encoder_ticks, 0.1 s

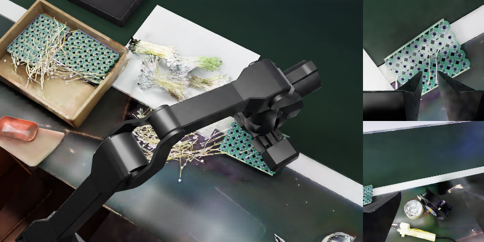R joints 0 69 73 -43 1 0, 354 -232 284, 78 -1 -63, -1 -100 1, 86. L joints -17 134 120 -72 0 0, 454 92 66, 8 -3 -100, -29 -96 1, 20. Camera 76 -55 975, 30 28 -91, 69 -73 0
2049,2836,2880,1561,2056,2048,86,1858,3568,3419,1232,2053,2046,20

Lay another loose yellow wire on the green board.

2049,2836,2880,1561,2056,2048,86,1877,3517,3344,1257,2054,2066,20
